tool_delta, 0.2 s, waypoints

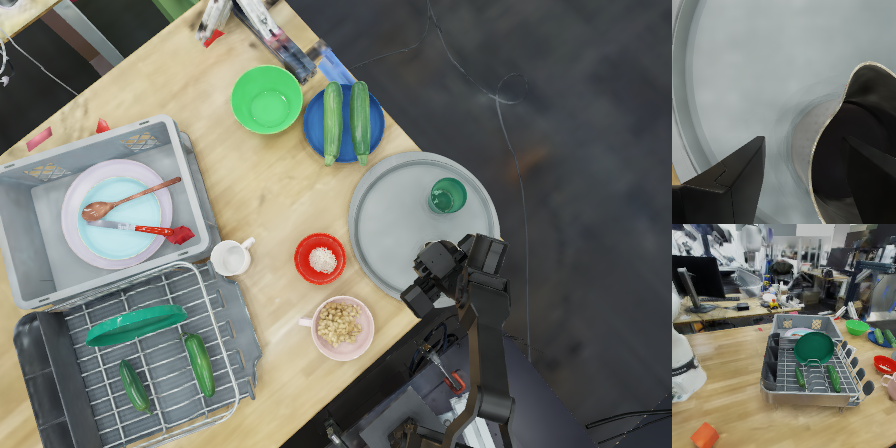R 190 982 30, -26 91 31, 75 0 66, 38. Camera 1054, 0 99 12, 100 0 0

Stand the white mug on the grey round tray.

R506500485500500500501
